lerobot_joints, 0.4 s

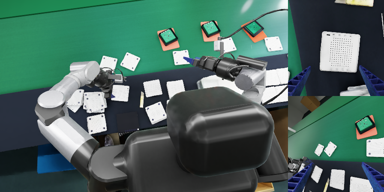R joints -6 -29 -17 -130 -63 75 -70, 416 -197 267, 70 51 -50, 16 -79 -59, 103. L joints -68 58 -85 -69 -66 -55 -7, 388 224 55, -11 -35 -93, -99 15 6, 103. Camera 74 106 1022, 24 -5 -97, -17 -99 1
{"right_j1.pos": -6.1, "right_j2.pos": -28.6, "right_j3.pos": -17.1, "right_j4.pos": -129.5, "right_j5.pos": -62.8, "right_j6.pos": 75.0, "right_j7.pos": -70.0, "right_grip.pos": 100, "left_j1.pos": -68.3, "left_j2.pos": 58.4, "left_j3.pos": -85.4, "left_j4.pos": -69.1, "left_j5.pos": -66.2, "left_j6.pos": -55.2, "left_j7.pos": -7.2, "left_grip.pos": 99}

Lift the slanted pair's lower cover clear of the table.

{"right_j1.pos": -6.2, "right_j2.pos": -30.0, "right_j3.pos": -19.5, "right_j4.pos": -128.1, "right_j5.pos": -68.3, "right_j6.pos": 78.4, "right_j7.pos": -66.3, "right_grip.pos": 100, "left_j1.pos": -68.6, "left_j2.pos": 55.6, "left_j3.pos": -85.9, "left_j4.pos": -65.2, "left_j5.pos": -66.8, "left_j6.pos": -58.2, "left_j7.pos": -1.7, "left_grip.pos": 100}
